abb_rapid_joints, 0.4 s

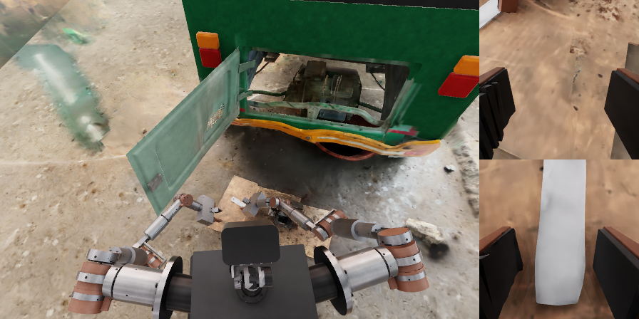R joints -64 95 71 -30 47 28 -58, 499 -14 37, 33 52 -79, 82 -58 -5, 44. L joints -101 -87 116 -75 -46 64 65, 418 136 99, -6 -64 -76, -100 3 5, 53. Camera -132 20 1477, 56 -1 -83, -6 -100 -2
T_ROB_R: MoveAbsJ [-64.2,95.5,71.5,-30.4,47.1,28.0,-58.3], vmax, fine, tool0;
T_ROB_R: g_MoveTo 43.6;
T_ROB_L: MoveAbsJ [-100.8,-87.3,116.4,-74.9,-46.2,64.2,64.9], vmax, fine, tool0;
T_ROB_L: g_MoveTo 52.7;

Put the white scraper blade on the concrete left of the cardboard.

T_ROB_R: MoveAbsJ [-64.7,95.5,70.6,-31.4,44.3,27.2,-55.7], vmax, fine, tool0;
T_ROB_R: g_MoveTo 42.4;
T_ROB_L: g_MoveTo 51.4;
